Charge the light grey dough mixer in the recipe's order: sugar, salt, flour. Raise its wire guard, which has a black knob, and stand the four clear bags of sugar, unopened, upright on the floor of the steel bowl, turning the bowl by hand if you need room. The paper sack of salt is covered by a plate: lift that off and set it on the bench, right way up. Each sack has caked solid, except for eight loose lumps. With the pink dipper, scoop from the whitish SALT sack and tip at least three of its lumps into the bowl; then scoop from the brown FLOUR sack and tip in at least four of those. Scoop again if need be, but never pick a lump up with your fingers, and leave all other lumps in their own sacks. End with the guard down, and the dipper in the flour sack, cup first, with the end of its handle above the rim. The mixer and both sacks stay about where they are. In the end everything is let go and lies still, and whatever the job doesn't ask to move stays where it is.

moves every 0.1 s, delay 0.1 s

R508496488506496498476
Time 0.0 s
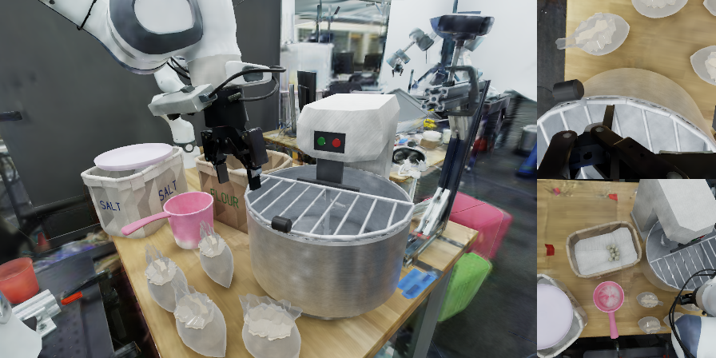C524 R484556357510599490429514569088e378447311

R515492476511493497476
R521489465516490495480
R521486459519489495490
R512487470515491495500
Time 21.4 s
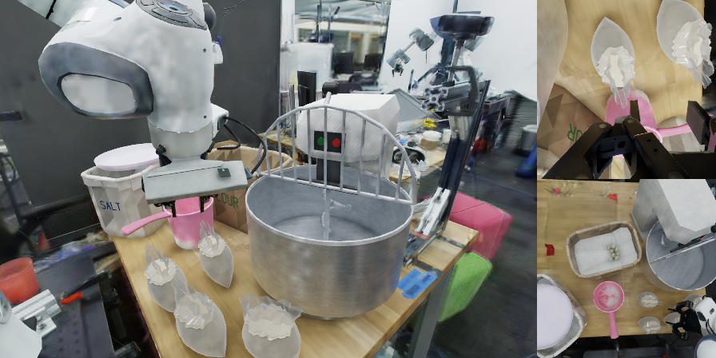C524 R456569361479590537408494462048e375451291

R463524497507485498500
R469519498506488498500
R473517498505489497500
R477514499505489497500
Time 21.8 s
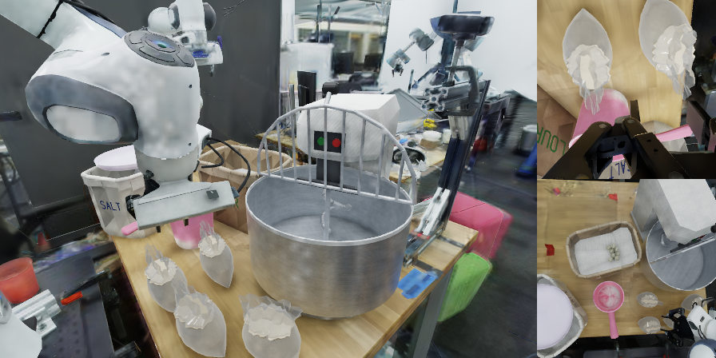C524 R447576359474589537413495451048e375452289

R478512499505490497500
R481511499505491497500
R484508499504492497500
R486506500504493498500
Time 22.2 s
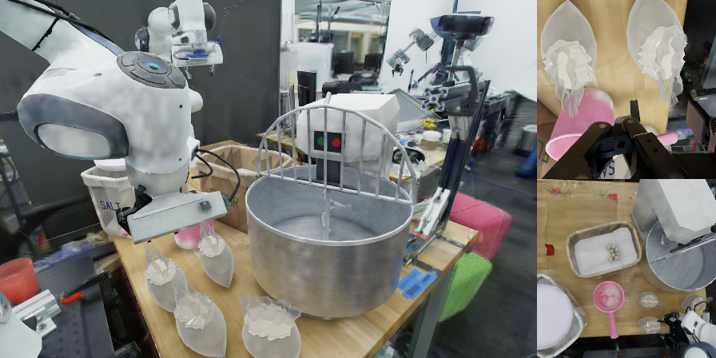C524 R441580359471588537417496445048e375452289

R488505500504494498500
R489505500504494498500
R489505500504494497500
R489505500504495497500
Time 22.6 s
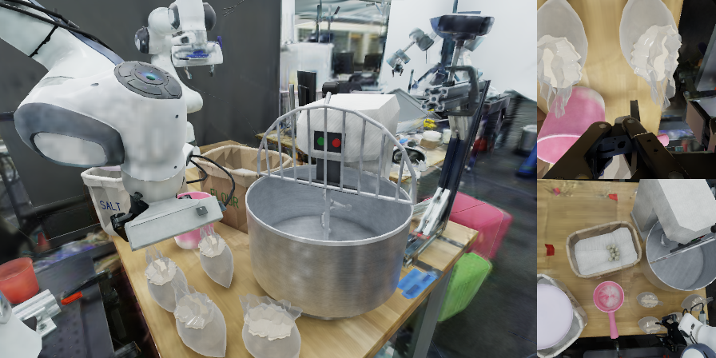C524 R438582358469588536419496441048e376452288

R492503500504496497500
R494501500503496498500
R496499501503497498500e494502495
R497498501503497498500
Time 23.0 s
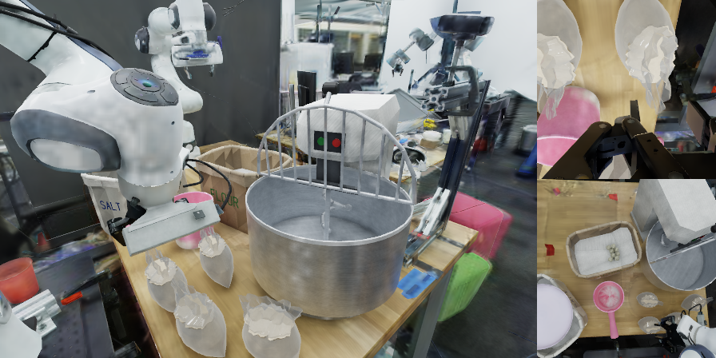C524 R437584358469588536420497440048e376452288

R497498501503497498500
R497498501503498498500
R497498501503498498500
R497498501
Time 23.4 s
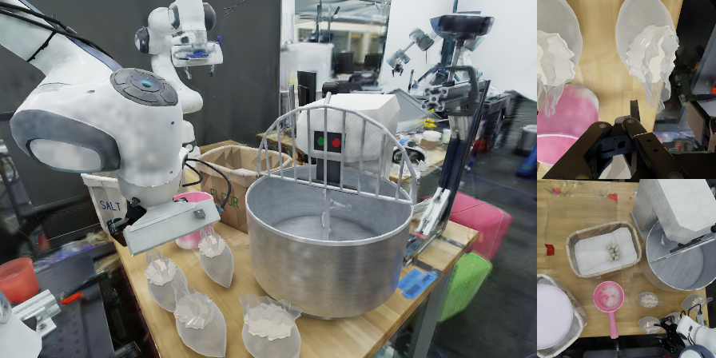C524 R437584358469588536422498438048e375452288

hold
hold
hold
hold
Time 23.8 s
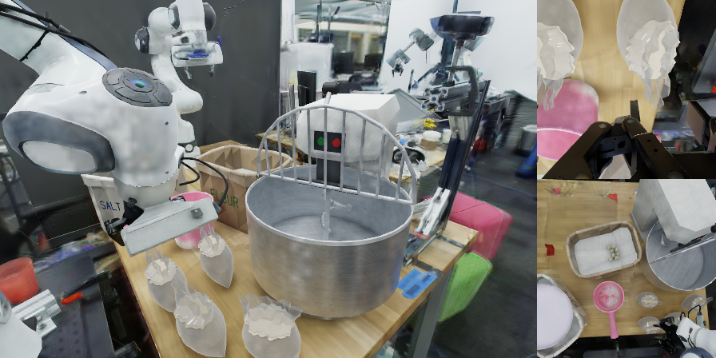C524 R436583358470587538422500437048e374453286

hold
hold
hold
hold
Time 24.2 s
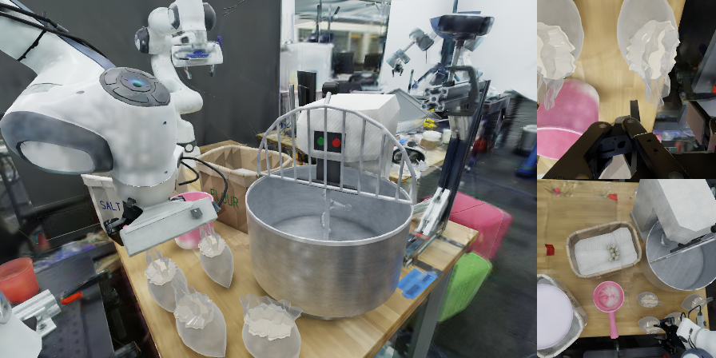C524 R436583358470587538422501437048e374453286

hold
R501513500
R501522500
R500529501
R500524501
R501522501
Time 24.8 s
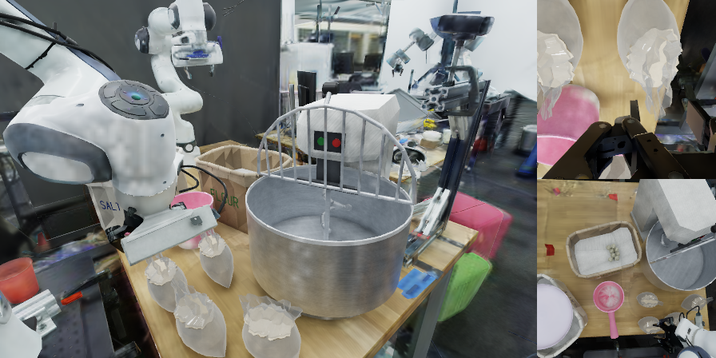C524 R436587358471588538422501438048e377452288

R502519502
R503517503
R503515502
R503514502
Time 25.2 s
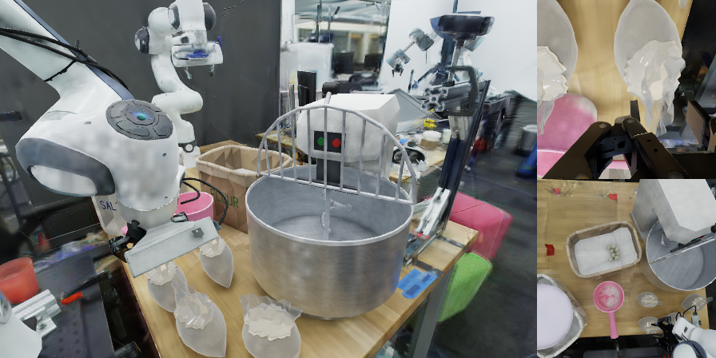C524 R435593358471588538422501438048e383451293

R504513502
R504512502
R505511502
R505508502e515497520
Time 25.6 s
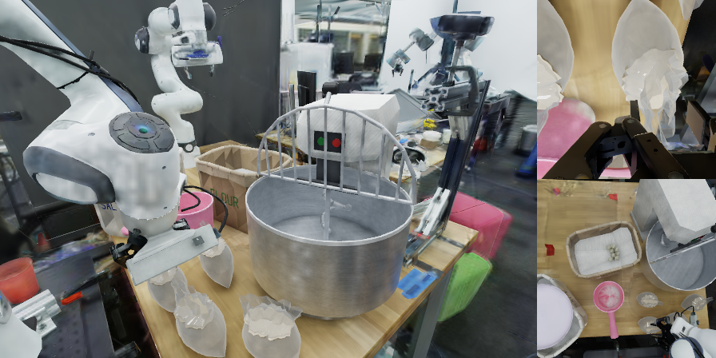C524 R435596358470588538422501438048e386450296

R506505502e511498517
R507503502499499501460
R507501502499499500460
R506500503499499500460
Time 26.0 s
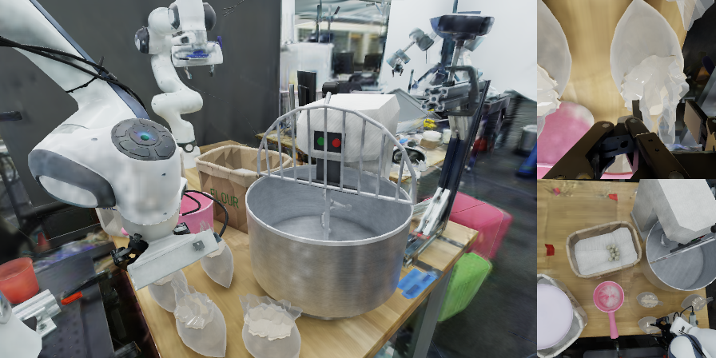C524 R435598358470588538422500438040e388450299

R505500504500499501466
R503500504500499501475
R502500502500499501485
R500500501500499501486
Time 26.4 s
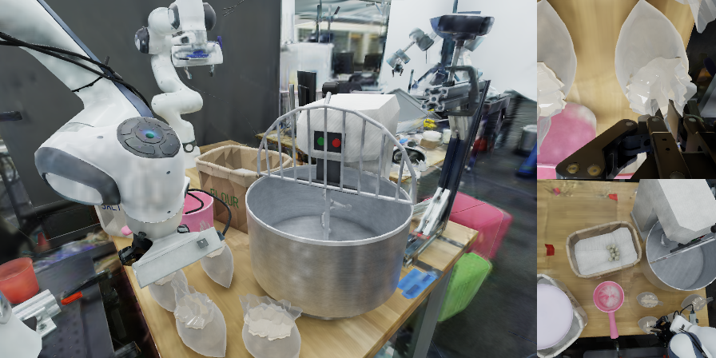C524 R436598359470588538422500437014e389449300

R499500500500500501486
hold
hold
hold
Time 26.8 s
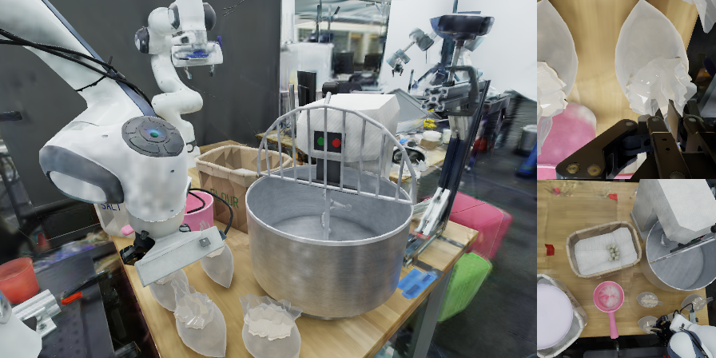C524 R437598359470588537423500437014e390449301

hold
hold
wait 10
R499488500
R499476500
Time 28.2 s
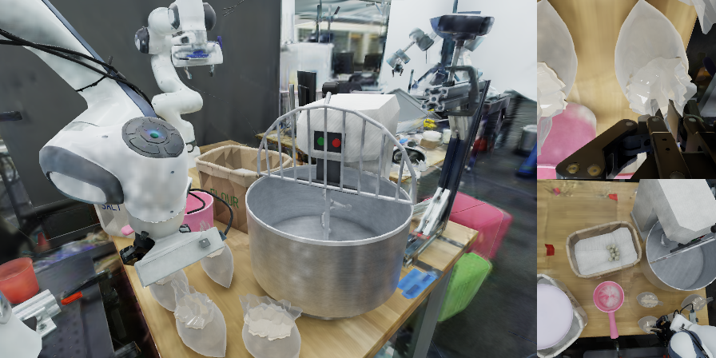C524 R436598359469588537422500437014e389449300

R502459500500503500490
R509444503501508498490
R518429507503516497490
R525419508503523496490
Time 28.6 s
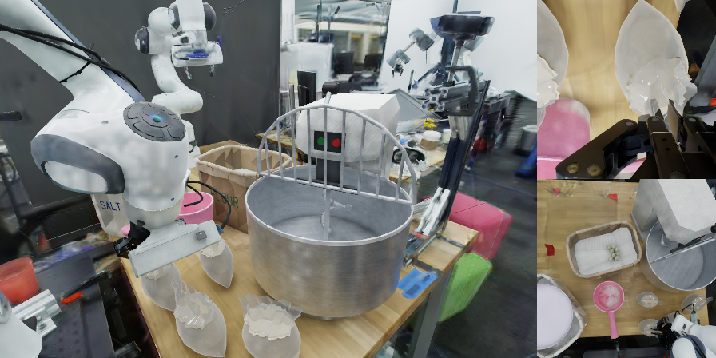C524 R435591358467587535422495438014e382450296

R528413507502527495490
R523432503502520495490
R522432501501521495490
R523431500499523496490
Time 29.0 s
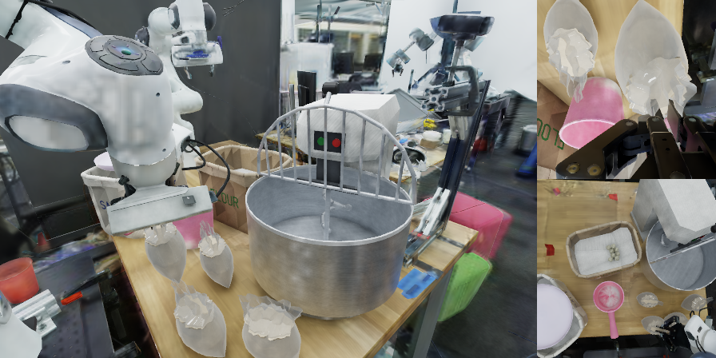C524 R440573361475586544410497456014e365455285

R526423500498526496490
R529417500498528496490
R530414499499529496490
R532417500499529496490
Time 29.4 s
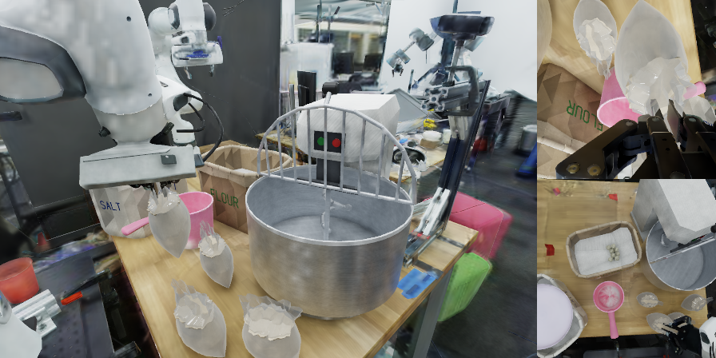C524 R446555362486587547403497478014e352460282

R533420501499530497490
R540437503499528497490
R547453505500527498490
R546468506500523498490
